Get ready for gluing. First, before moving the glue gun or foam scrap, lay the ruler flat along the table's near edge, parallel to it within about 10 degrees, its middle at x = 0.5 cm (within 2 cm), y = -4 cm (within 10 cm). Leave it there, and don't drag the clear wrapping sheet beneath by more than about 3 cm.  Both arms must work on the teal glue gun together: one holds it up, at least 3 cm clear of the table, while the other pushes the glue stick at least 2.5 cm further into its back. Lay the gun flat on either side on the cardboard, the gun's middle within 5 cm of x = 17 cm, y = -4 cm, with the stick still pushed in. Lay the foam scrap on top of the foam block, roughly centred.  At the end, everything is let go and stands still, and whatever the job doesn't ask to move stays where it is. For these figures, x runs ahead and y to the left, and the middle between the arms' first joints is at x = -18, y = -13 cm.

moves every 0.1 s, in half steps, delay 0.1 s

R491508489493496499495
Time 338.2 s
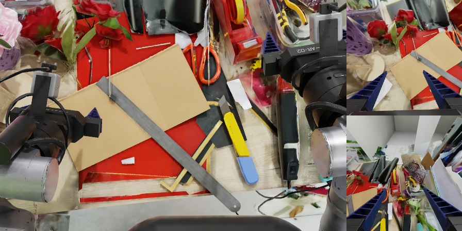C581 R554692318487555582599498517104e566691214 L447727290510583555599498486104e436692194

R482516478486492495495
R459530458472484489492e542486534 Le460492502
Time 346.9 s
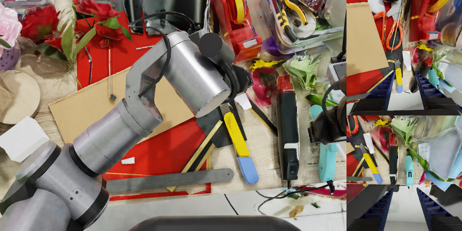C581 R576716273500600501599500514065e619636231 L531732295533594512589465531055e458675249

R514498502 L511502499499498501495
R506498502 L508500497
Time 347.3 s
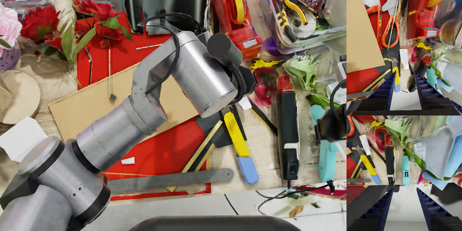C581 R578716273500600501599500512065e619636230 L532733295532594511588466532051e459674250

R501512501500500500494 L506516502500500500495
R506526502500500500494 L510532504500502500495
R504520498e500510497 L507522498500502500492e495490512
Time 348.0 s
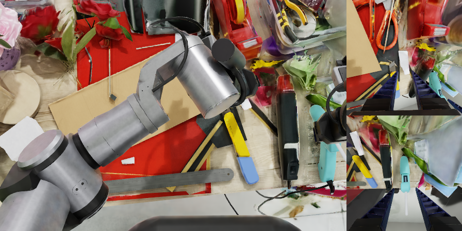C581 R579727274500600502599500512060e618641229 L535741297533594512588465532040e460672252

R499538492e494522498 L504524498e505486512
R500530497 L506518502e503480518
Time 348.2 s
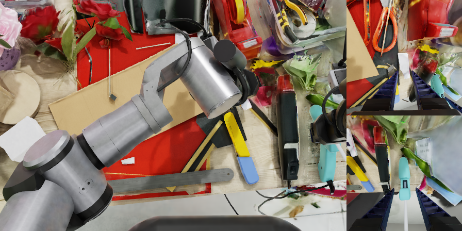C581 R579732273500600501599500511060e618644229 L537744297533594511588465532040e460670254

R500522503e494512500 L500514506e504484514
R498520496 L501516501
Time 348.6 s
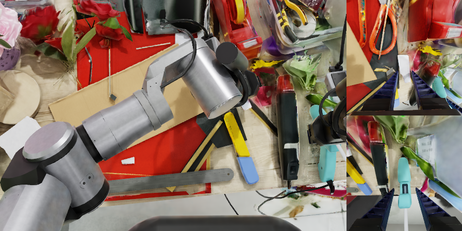C581 R579736273500600501599500511060e617646229 L537747297533594511588465532040e461668255

R500512500500498500460 L500510503501502501495
R500506497499498501460 L500506497499502501495
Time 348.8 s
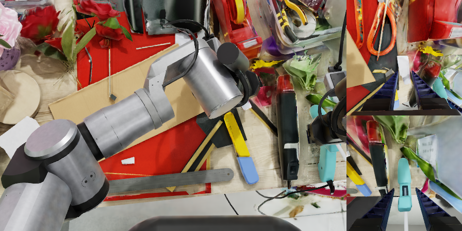C581 R579737273500600501599500512045e617646229 L537748297532594511589466531038e461668255

R500500500500500500462 L503500497500502500492
R499500499500500500481 L504500498500502500492
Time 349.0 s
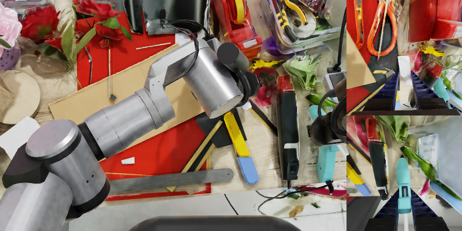C581 R580737273500600501599500512027e617646229 L537748297532594511589466531033e462668255

R499500499500500500482 L501500499500500500492
R499500499500500500482 L501500499500500500492
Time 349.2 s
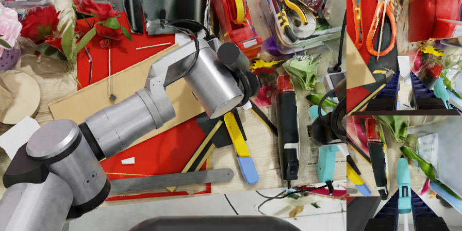C581 R580737273500600501599500512027e617646229 L538748297532594511589466531030e462668255

L501500499500500500492
L500502500500500500492
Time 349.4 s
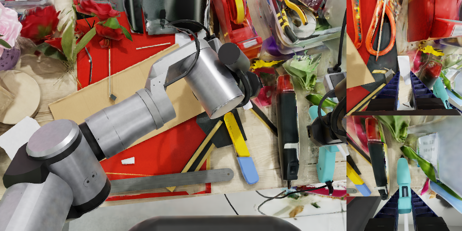C581 R579737273500600501599500512027e617646229 L538748297532594511589466531028e462668255

L500500500500500500495
L500500500500500500495
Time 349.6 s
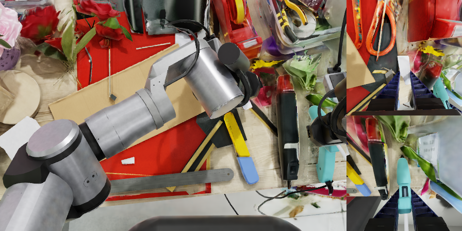C581 R579737273500600501599500512027e617646229 L537748297532594511589466531028e462668255

L500500500500500500506
hold
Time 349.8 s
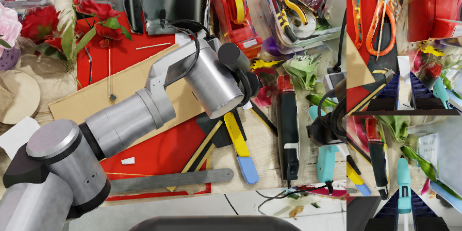C581 R579737273500600501599500512027e617646229 L537748297532594511589466531028e462668255

hold
hold
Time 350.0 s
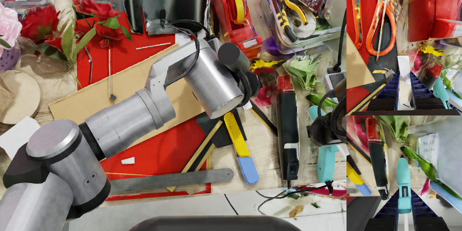C581 R579737273500600501599500512027e617646229 L537747297532594511589466531028e461668255

L497484497
L493470496
R500484500 L474450496502508504500
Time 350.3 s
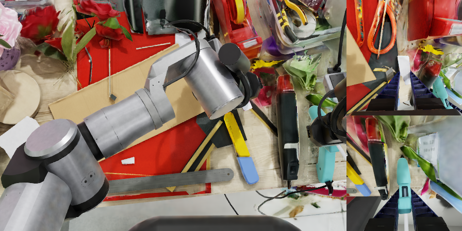C581 R579737273500600501599500512027e617646229 L537745297532594511589466531028e459667256

R499468501 L457436491502516507500
R499430507 L434430490506532511500e434464535
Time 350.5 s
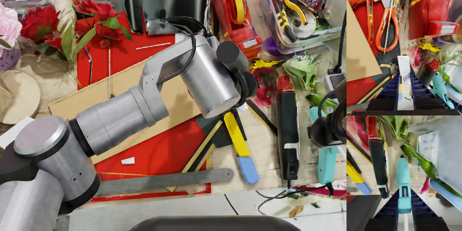C581 R579734272500600500599500512027e618644229 L532739295529595509592469526028e454666258

R496398507 L414434482508546518500e427456537
R455414524505512515490 L398456482506558524500
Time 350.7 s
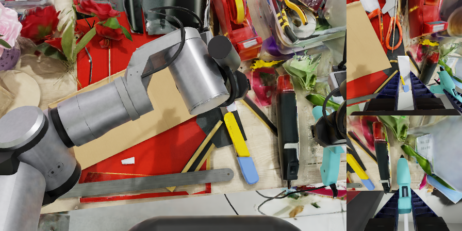C581 R579724272500600499599500511027e619640229 L522732294524597507596475509028e448662262

R410444535505524531490 L398474479503568524500
R388468539502528540490 L390484482503568527500
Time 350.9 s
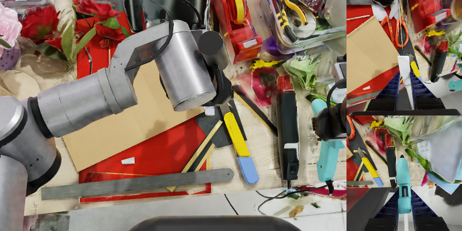C581 R570718275489599501599511502027e618639230 L511729291517599502597484483028e442658264

R381480544504532541490e481552507 L390486480503568527500
R378490541505534542490e479564497 L388486478502570525500
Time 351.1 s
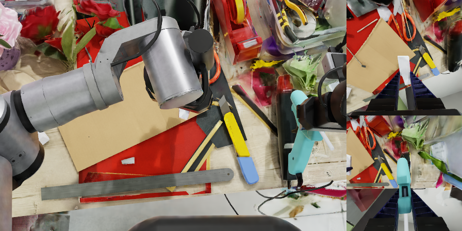C581 R557716279474597504596526491027e617644231 L499728289507600500591494458028e437655265

R378496538507532544490 L387486480500570527500
R380502538512530543490 L388486478494568524500
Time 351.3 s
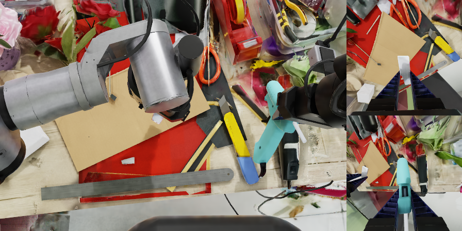C581 R541716285457589513586545478027e614652230 L484726286495600499572503431028e430651266

R380506538519528541490 L390486477484568521500
R380510533519526541490 L387486480481568521500
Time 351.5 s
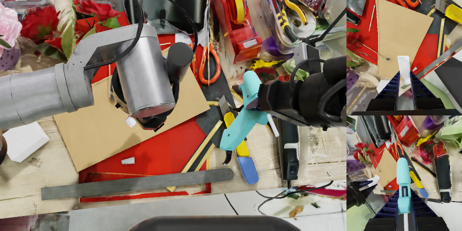C581 R531717288448583522579556475027e611658227 L475725284489599495556503417028e426648265

R379512531518526540490 L387486480481566521500
R380514530518526540490e428598449 L387488477479566521500e457448500
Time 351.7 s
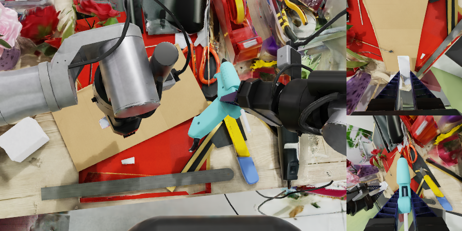C581 R519718292440572534567569472027e606667223 L463724282480598493533500406028e422644265

R377512530518524543490e410600442 L388488478479568521500e459442498
R390516531515526540490 L383490481481562518500
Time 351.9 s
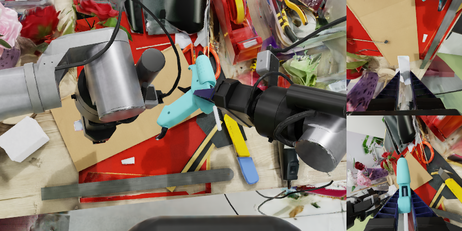C581 R505719296433559545552581473027e597677217 L451723280470595491508493401028e417640264

R397518529513524536490 L382494476480556517500
R427514518510516525490 L385498476480546514500
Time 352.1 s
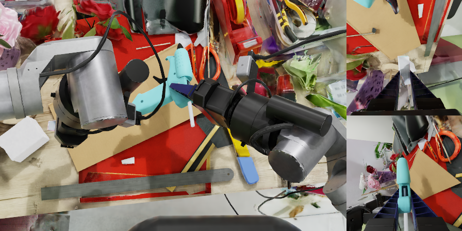C581 R493721299430545555536589474027e586685212 L436722277461592491483483403028e410636261

R457512510505510515490 L391502472479536511500
R483506507502506507490 L421504481485524508500e468468482
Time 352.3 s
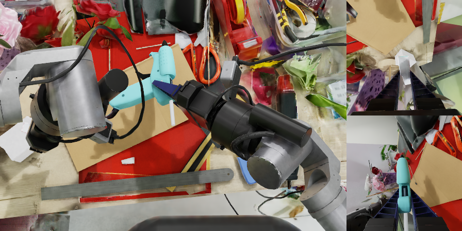C581 R490721300429541558532591474027e583687211 L427722275457590490473477406028e406634259

R496502502 L452502487490514505500e485472492
L479498497497508503500
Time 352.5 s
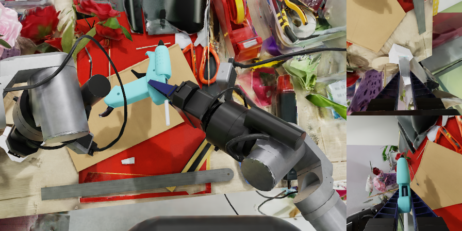C581 R489722300430541558531591474027e582687210 L422723274455589490468473409028e404631258

L493500499
hold
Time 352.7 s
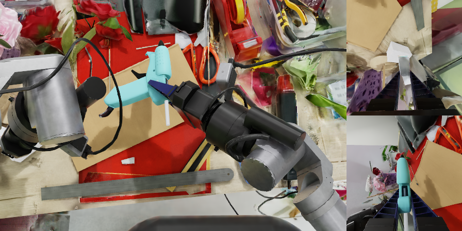C581 R489722300430541558531591474027e582687210 L421723273454588490468473409028e403631258

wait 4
L493512505
L486524506
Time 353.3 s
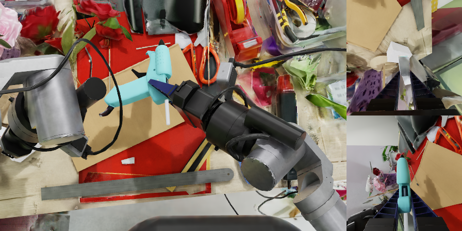C581 R489722300430541558531591474027e582687210 L421724274455589491468474409028e403631258

L487530502
L492528501
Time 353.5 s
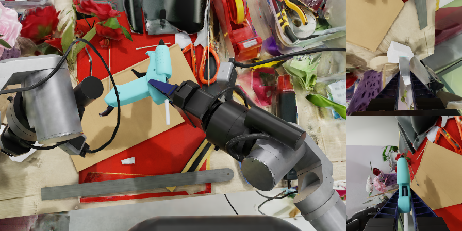C581 R489722300430541558531591474027e582687210 L419727275454588490468474409028e403632258

L493524499
L494522498
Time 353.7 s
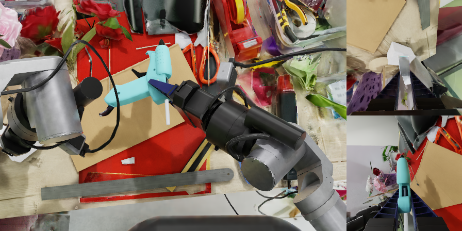C581 R489722300430541558531591474027e582687210 L419730275454588490468474409028e404634258

L499514499497500500514e506498505
L499504499497500500514e504494504
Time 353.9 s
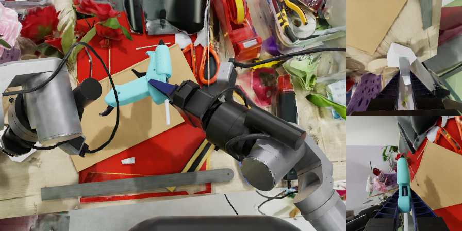C581 R489722300430541558531591474027e582687210 L419731274455588489468473409033e404634258

L499498501500500500509
hold
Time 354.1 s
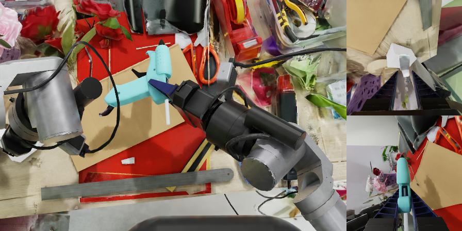C581 R489722300430541558531591474027e582687210 L419731275454588489468473409041e404633258

hold
hold
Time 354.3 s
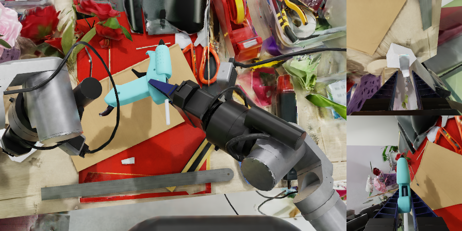C581 R489722300430541558531591474027e582687210 L418731275455588489468473409042e404633258

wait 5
L504484501
L509468502
L543452503498478496500
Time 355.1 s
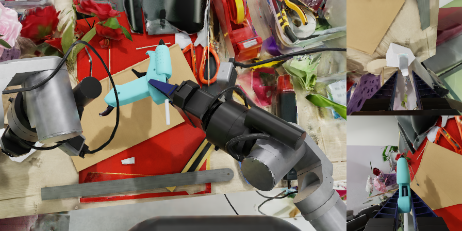C581 R489722300430541558531591474027e582687210 L419728274454588489468472409042e405632259

L574446501494454492500
L598450510494442489460
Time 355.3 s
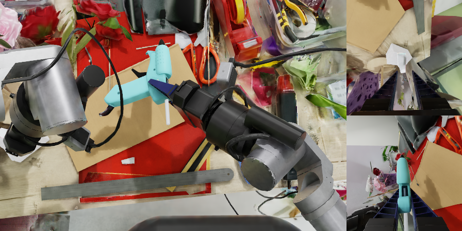C581 R489722300430541558531591474027e582687210 L427722273460589479483470406042e407631261

L605454508494434489460
L591466506492434488474
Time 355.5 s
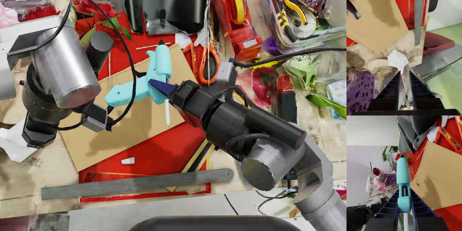C581 R489722300430541558531591474027e582687210 L438717273470590467505467406006e411631263

L574478504489434488494e519492512
L567484500488432489500e510494506
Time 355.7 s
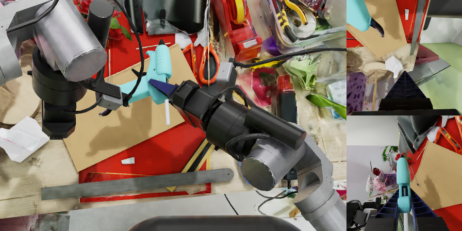C581 R489722300430541558531591474027e582687210 L446715273485589457527462412000e414630265

L568486504492432491500
L571486501491432489500
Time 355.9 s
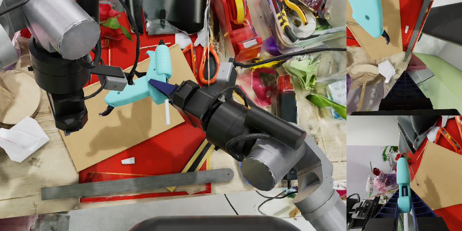C581 R489722300430541558531591474027e582687210 L454713273500588452547458422000e414630265

L571486499489432488500
L571488499489432488500
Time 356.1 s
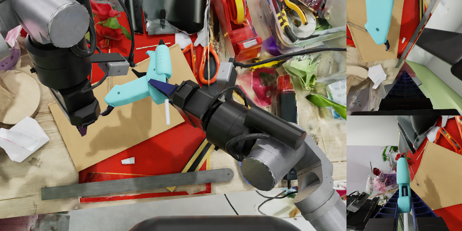C581 R489722300430541558531591474027e582687210 L462711273516585451563453439000e412631263

L571488499489434488500
L571486496489434488500
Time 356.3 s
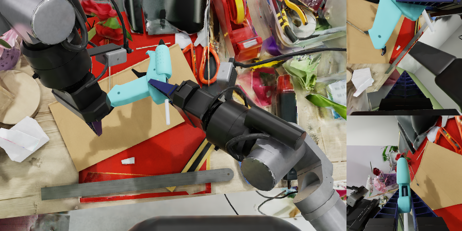C581 R489722300430541558531591474027e582687210 L472710273536582455576446464000e407632260

L571486496489434488500
L569488494489436488500
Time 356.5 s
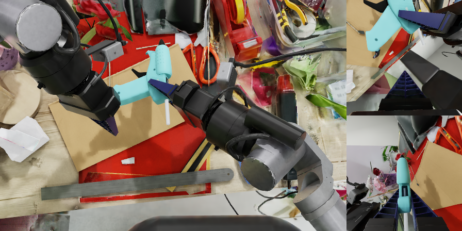C581 R489722300430541558531591474027e582687210 L477708273547579461580443481000e404632258

L570488493491436486500e453516456
L563496492489440488500e459520456
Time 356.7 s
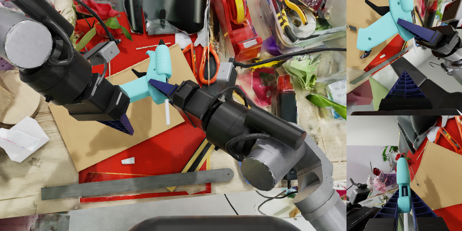C581 R489722300430541558531591474027e582687210 L485707273559576472579439504000e399634253

L556504491489448488500
L555520492495472493500
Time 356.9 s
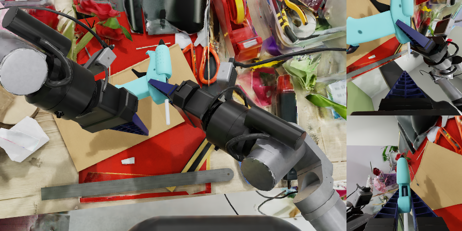C581 R489722300430541558531591474027e582687210 L492708273568572484573436523000e396636250

L555534490
L546534493
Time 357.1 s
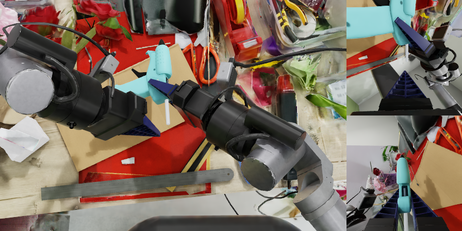C581 R489722300430541558531591474027e582687210 L497711272569571484572436524000e397638251

L533530499
L516518500
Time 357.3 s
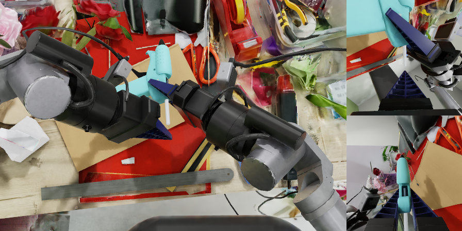C581 R489722300430541558531591474027e582687210 L500714272569571484572436524000e400640253

L504504501
hold
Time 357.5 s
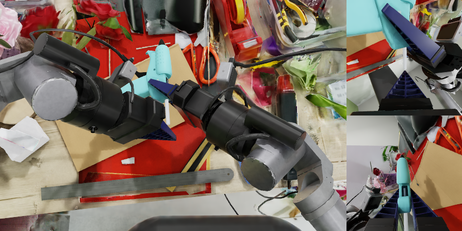C581 R489722300430541558531591474027e582687210 L501715271569571484572436524000e401641253

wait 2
L499504513
L499508523
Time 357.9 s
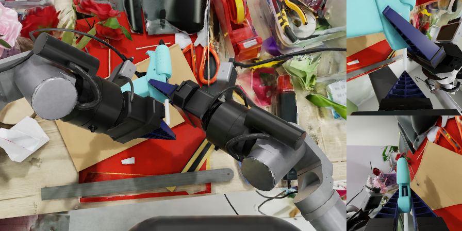C581 R489722300430541558531591474027e582687210 L501715272568571484573436524000e401641253

L500506527
L500506524
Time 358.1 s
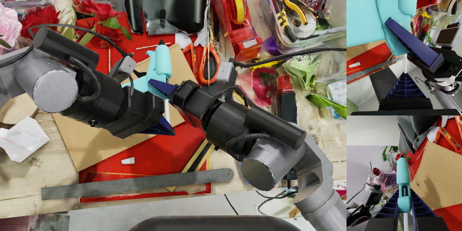C581 R489722300430541558531591474027e582687210 L501716275568571484573436524000e402642254

L500506524
L499506528
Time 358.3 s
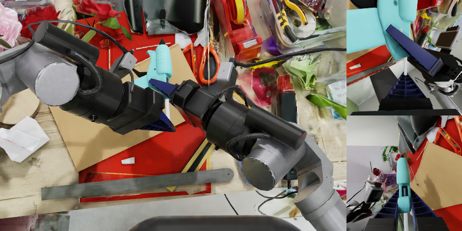C581 R489722300430541558531591474027e582687210 L501717277568571483573436524000e403643255

L498506530
L498506530
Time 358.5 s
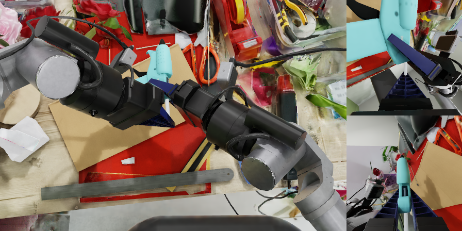C581 R489722300430541558531591474027e582687210 L500717280568571483573436524000e405644256

L499506528
L497506527
